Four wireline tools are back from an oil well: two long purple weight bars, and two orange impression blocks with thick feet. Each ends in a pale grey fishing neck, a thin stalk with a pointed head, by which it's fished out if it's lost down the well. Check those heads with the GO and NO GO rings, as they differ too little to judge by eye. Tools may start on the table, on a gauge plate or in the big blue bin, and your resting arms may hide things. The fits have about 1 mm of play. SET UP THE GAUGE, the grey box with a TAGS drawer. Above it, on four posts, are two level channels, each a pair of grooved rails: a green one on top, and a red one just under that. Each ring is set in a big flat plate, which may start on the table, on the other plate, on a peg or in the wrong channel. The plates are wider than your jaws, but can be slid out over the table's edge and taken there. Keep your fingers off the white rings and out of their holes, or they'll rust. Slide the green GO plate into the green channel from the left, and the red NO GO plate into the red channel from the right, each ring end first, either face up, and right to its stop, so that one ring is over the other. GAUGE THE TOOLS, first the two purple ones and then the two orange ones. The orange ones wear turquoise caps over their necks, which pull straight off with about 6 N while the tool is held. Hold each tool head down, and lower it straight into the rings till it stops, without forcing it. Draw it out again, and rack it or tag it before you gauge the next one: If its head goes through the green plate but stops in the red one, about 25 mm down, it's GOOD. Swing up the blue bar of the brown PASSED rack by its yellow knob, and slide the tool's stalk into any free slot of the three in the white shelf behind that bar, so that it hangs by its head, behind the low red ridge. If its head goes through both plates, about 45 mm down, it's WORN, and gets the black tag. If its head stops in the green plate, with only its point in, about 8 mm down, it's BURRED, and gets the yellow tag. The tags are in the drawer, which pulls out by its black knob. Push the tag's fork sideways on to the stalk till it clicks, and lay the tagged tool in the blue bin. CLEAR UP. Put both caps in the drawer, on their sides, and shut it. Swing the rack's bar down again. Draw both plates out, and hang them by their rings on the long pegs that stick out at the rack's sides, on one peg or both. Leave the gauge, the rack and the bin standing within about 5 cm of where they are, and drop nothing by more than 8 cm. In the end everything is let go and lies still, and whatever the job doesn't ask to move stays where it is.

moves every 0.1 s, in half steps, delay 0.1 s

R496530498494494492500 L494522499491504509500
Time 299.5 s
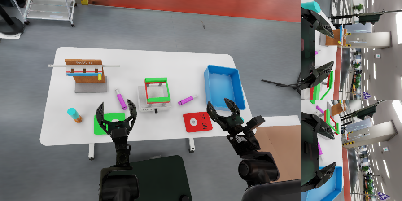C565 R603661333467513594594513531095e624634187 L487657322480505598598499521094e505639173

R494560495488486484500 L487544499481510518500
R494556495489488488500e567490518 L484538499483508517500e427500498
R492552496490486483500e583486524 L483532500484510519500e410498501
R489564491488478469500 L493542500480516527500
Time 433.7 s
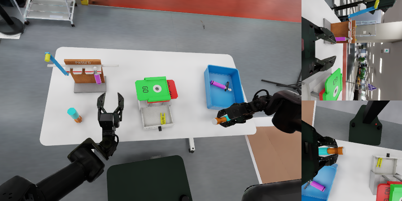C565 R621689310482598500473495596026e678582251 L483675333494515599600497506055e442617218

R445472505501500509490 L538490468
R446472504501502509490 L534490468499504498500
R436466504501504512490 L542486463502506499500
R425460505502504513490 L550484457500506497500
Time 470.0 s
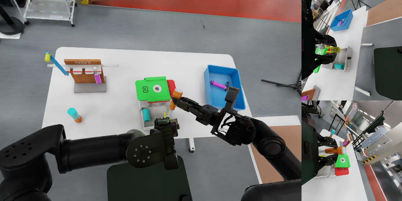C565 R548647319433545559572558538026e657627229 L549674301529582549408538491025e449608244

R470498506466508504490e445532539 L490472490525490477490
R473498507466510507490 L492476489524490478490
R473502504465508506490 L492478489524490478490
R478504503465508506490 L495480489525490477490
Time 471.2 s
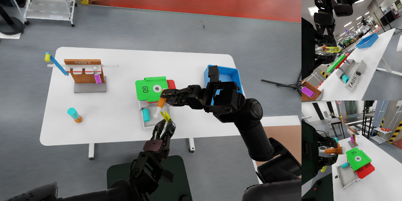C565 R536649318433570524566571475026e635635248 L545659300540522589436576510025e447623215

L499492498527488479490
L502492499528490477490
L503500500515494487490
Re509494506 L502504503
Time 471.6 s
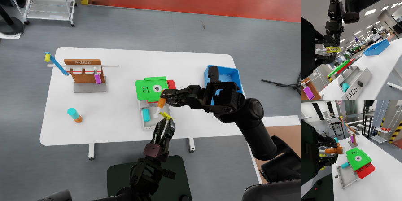C565 R536649318433571524566571476026e637634249 L545656299536500593446581521025e454630212

Re509494506 L499496506
L497494507
L497494507
L499494508
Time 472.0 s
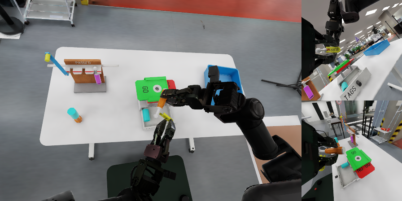C565 R536649318434571525566571476026e638633250 L545657299536499593446582521025e456631211

L499496506
L501498504
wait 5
L488496504500502500490
L475492506502504499490
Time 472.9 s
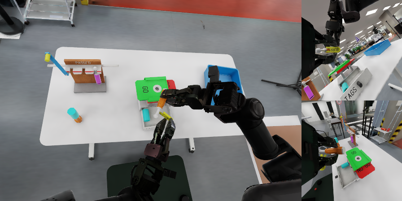C565 R536649318434571524566571476026e638633250 L545656300535499594447582521025e455631212

L470488506
L475486506
L477484506
L477484506
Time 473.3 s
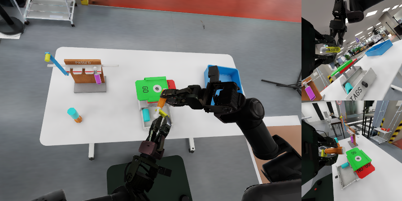C565 R536649318433570525566571476026e638633250 L540654301537498593448582523025e451627212

R503504500 L474484509502500506490
R503506500 L474484511505498511490
L485492506503498508490
R503504500 L486494508509498516490
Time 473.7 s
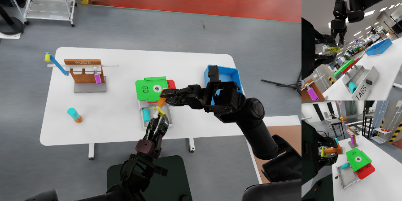C565 R535649318433570525566572476026e638633250 L537652302538499592444580524025e447624212

R504504502 L484494509513498528490
R504504502 L484494509515498531490
R504504502 L484494509515496531490
R504504502 L485492510515496528490
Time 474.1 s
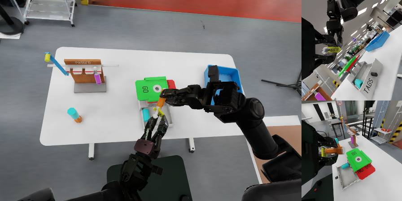C565 R535648318433570524566572476026e638633250 L536653302538500593430565529025e446623213

R504504502 L485490510514498527490
R504504502 L490488510504500502490
R504504502 L493484507495500476490
R503504500 L495482503491498467490e507510485
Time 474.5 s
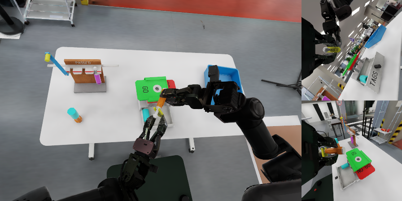C565 R535648319433570525566572476026e638633250 L536654303539500592425558532025e445622213

R503506498 L497482502488496467490e507510485
R503504498 L494484502488496467490
R502504499 L493484505491498467490
R502504499 L491486504496496481490
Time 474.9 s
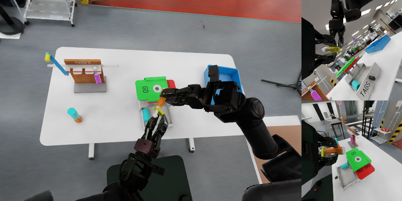C565 R535649319433570525566571476026e638633250 L537652302539500592440576525025e446624211

R500504497 L489488505500496493490
R500502497 L489490505
R502502499 L487488507
R502502499 L487490507
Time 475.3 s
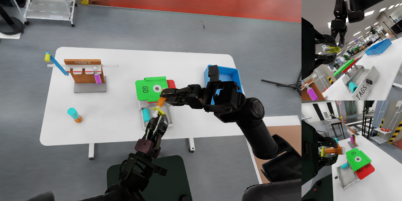C565 R535649319433570525566571476026e638633250 L537652302539500592445580524025e447624211

R500502497 L487490507
R502504496 L487490507
R502504496 L487490507
R502502499 L487490507
R502502499 L487488507
L487488507
R502504499 L489490505
R502504499 L489490505
R502504499 L489490505503496500523
R502504499 L489490505503496500523
L492492506502498499519
R492492496 L507508495498502501508
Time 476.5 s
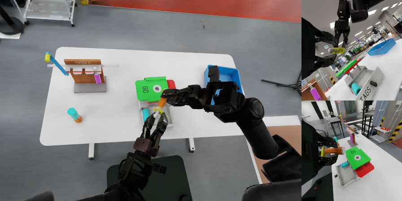C565 R537650319435572525567570475026e638633250 L534650304536497593445580524042e446624211

R493492497 L507506495
R496494498 L505506497
R497496500 L505506497
R497496500 L503504498
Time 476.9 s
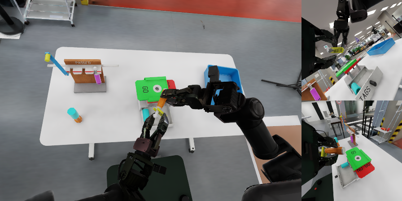C565 R536650319434571524566571476026e638633250 L535650303537498593444580524047e446624211

hold
hold
L489502471
L477502443
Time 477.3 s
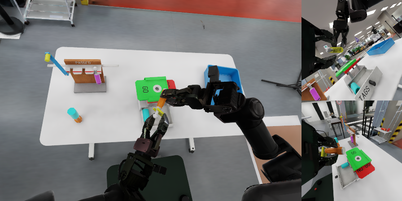C565 R536649318434571524566571476026e638633250 L535650302537498593445580524047e446623210

L467508430
L476506453
Re516488508 L462520481496498491500
Re520486510 L443526496496496481500
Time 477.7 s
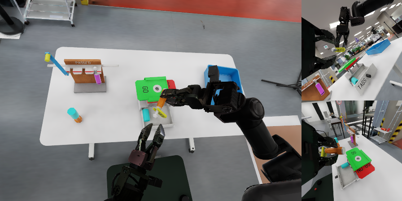C565 R536649318433570524566571475026e638633250 L530651292537498593446581524047e443621205

R504502499 L433534499496494481500
L457522499499496488500
R526512509503492493490 L457522501499498488500
R550522518505484487490 L442530505496496481500
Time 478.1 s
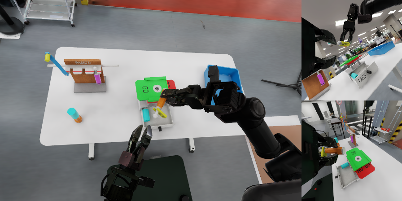C565 R536649318433571523567571477026e641631252 L520657292534495594456588521047e441619203

R568528530506484484490 L433530506496494481500e487482478
R546516524505490489490 L456516504499496488500e492488481
R547516525505490489490 L451520503498496487500
R554520520506484488490e534458527 L440530506496496481500
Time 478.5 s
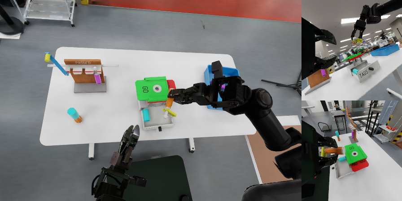C565 R546654321437576519575565488026e647625256 L509663293531493595468593517047e439616200

R568526530507484485490e535454529 L431530510497496482500
R547518521505490489490 L453520506499496488500
R547518521503490490490 L450520506499496488500
R556522519505484487490 L443528506498496480500
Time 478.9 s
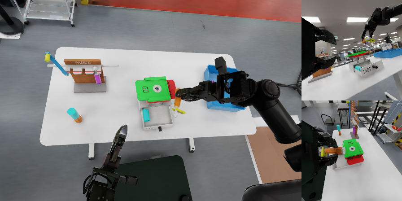C565 R556658325442580515581559499026e652619261 L499669294528492596480597514047e438614199

R571526530506484484490 L428532509498494480500
R545514522503490490490 L453520506499496488500
R546516524505492489490 L456520507498496487500
R557522521505484487490 L447526506497496478500
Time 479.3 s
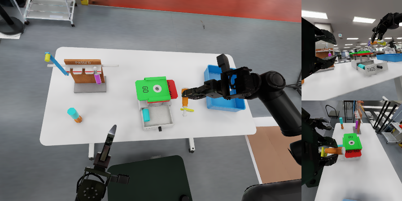C565 R566662328447584512585552510026e653614265 L489674294524490597493599512047e437613199

R571526528506482484490 L437528508497496478500
R569522532506484484490 L440526509497494478500
R568520530506484484490 L441522510498494480500
R567520528507482485490 L447522511498496477500
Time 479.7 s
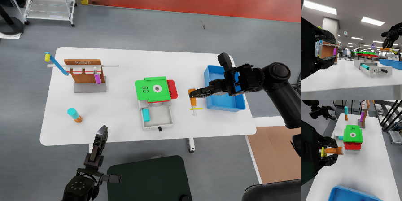C565 R579668332456589508588541525026e652609270 L478681295519490598511599508047e437613199

R565520530507482485490 L451520510498494477500
R565518530505484487490e505462524 L454518511497494478500
R560514529506484488490e512458521 L460518509497494478500
R573516529508482484490 L458516510498494477500e512516496
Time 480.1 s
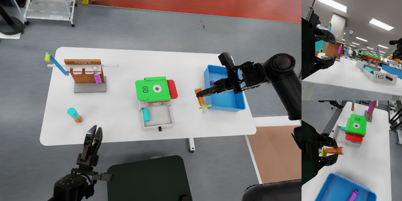C565 R592674337465593506587530539026e651604275 L469686296514490599529596505047e438615200

R567518526508480484490 L463516510499494474500e515518497
R558516523507480485490 L461518503495494476500
R560516521508478484490e524448510 L465518503494494475500
R566518524509476481490e525444507 L463516507495494472500
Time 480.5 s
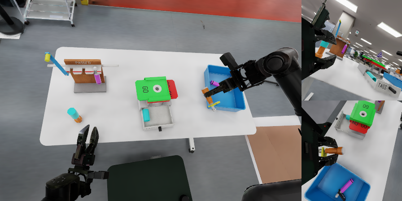C565 R604679341474596507583519553026e653598277 L461689297509491599546589504047e441618201

R563516519507482483490 L471512508499496478500
R557516518507480483490 L470512509498494477500
R564520521509472481490 L467514509494492467500
R544514510505482487490 L477506506498496480500
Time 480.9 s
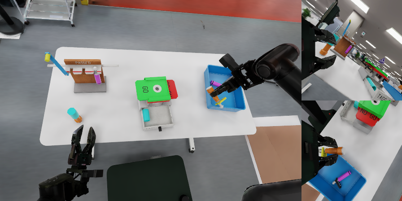C565 R616683346485599509574505567026e655592278 L455693297503494600563577503047e443621202

R543512509505482487490 L477506506498496480500
R554516518509474481490 L473510507497492468500
R561522513508470477490 L471512508494492465500
R557520511508470477490 L476512507494492465500
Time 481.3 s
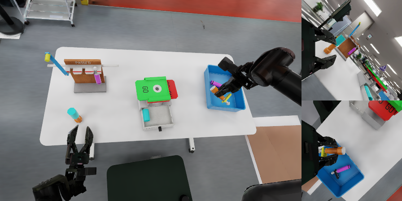C565 R626687350496599513562492578026e657589278 L450695298498497600578562503047e447624203

R549518510508470477490 L477510502494492465500
R549518507507470478490 L483512500493494463500
R540526504504474482490 L483512500493494463500
R536532502506480484490 L486512498493494463500
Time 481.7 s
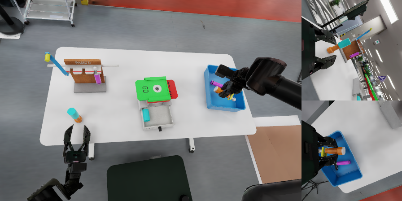C565 R634690353509597521541477589026e658588278 L445697299492503600592539506047e450627203

R522538497501490492490 L490512497493494463500
R510542490 L493510497493494463500e497496475
R510538493 L492508499493494463500e491490474
R510536493 L485506496493492463500
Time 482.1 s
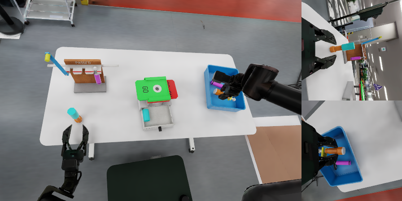C565 R637697354512596523533474591026e657590278 L443700299490511599599512509047e450627200

R508532494 L493502497496496481500
R508530494
R508526494 L496500501
R508522494 L496500501
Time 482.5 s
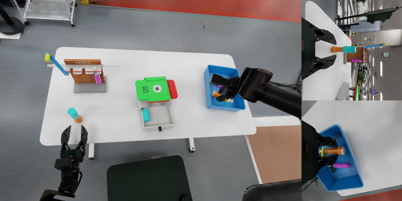C565 R637703354513596523533474591026e655593278 L442700299489514598599500511047e448626198

R508514497 L496500501
R506512498
R508514497
R508512497
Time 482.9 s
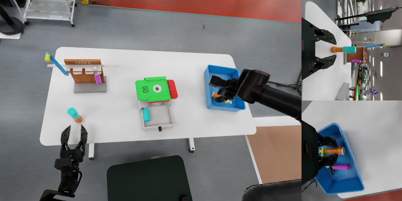C565 R637706354513596523533474591026e654595278 L442700299489514598599500511047e448626198

R508512497
R508512497
R508508497
R508504497
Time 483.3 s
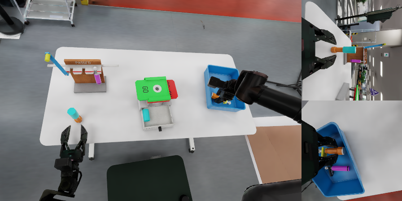C565 R637708353513596523533474591026e653596278 L442700299489514598599500511047e448626198

R508502497
R508502497
R508502497
R507500495
R507500495
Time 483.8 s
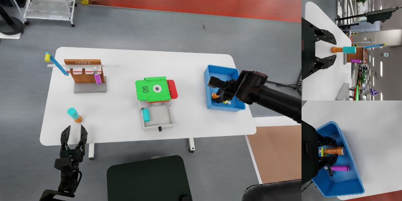C565 R637709354512596523533474591026e653596278 L442700299489514598599500511047e448626198

R505500497
hold
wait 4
R500500500500500500518 L500502510
R500500500500500500518 L499504523502498499500
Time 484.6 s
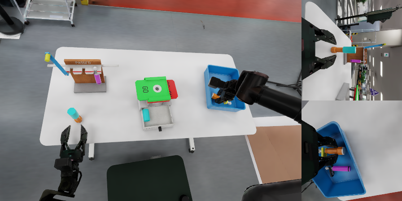C565 R638709353513597523534474591026e653596278 L442701299489514598599500512047e449626198

R500500500500500500516 L502502530
R500500500500500500507 L505500531
R498482497 L500500527
R494464492 L499498526
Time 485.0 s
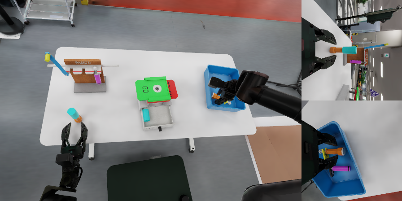C565 R638708353513597523534474591042e654595278 L441702303488514598599500512047e450628200

R495458493 L502500523
R495460496 L503500522
R497462500 L502500520
R498464504 L501498519
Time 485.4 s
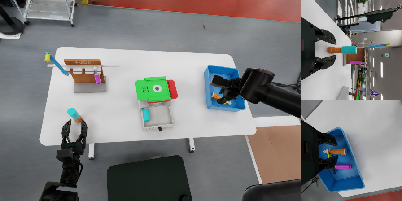C565 R637701351513597522533475591042e657592277 L440702307488514598599500512047e452629202

R500468503 L503498518
R501472502 L503498518
R501476502 L504498512
R501480502 L503498508
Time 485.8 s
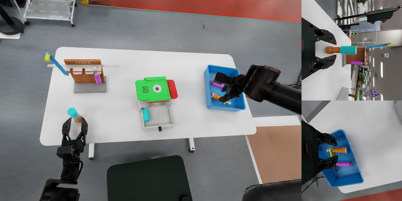C565 R637695351512597522534475591042e659589276 L440702310488514598599500512047e452629203

R501488502 L503498505
R501488502 L503498505
R503486500 L503498505
R503490500 L503498505
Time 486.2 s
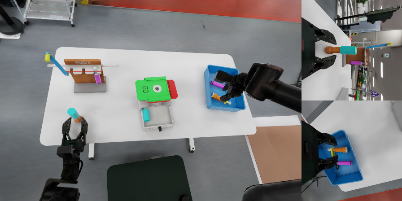C565 R637692352512597522534475591042e660587276 L440702310488514598599500512047e452630204

R503490500 L502498503
R502488499
R501490502
hold
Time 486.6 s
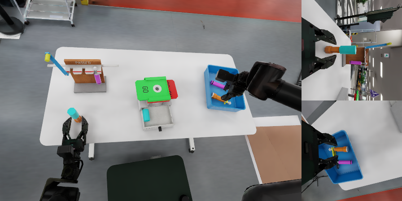C565 R637690352512597523534475591042e660586276 L440702310488514598599500512047e453630204

hold
hold
hold
L502500499500500500460
L502500499500500500460
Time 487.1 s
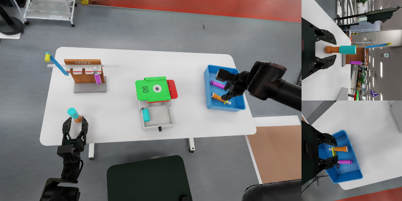C565 R637689352512597523534474591042e660586276 L441702310488514598599500512042e453630204

L499500498500500500462
L499500498500500500474
L499500498500500500474
L499500498500500500474
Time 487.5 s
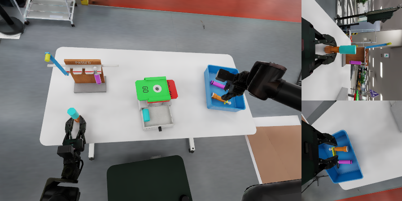C565 R637689352512597523534474591042e660586276 L441702310488513598599500512026e452629204

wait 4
R475488486501500502513 L512474499501500504490
R450476472502498506513 L523448501501500509490
R436470469504496509510 L528434502503502510490
R463480482502500506500 L515454504502502506490
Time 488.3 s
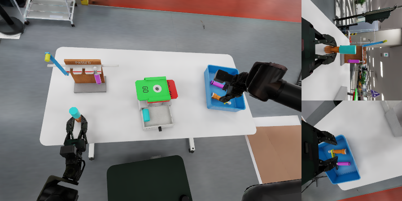C565 R631687348510597523534474591053e661586275 L444696310487513598599504513026e448625203

R462482481502500506500 L531466505503502510490
R451476473503500508500 L552466504504502519490
R441472469503498508500 L566460507505502521490
R462480481 L541470505505500514490
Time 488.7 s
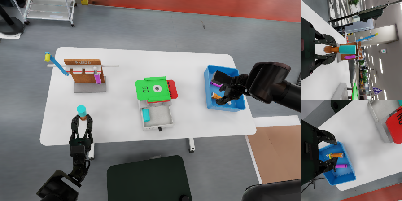C565 R622682342506597525535475590055e662586274 L452689310487509599598515512026e443620202

R457480481502498506500 L543470506505502514490
R447476474501498509500 L553466506504502519490
R439470470504498509500 L565458508505502521490
R459480480502498506500 L543468506505500514490
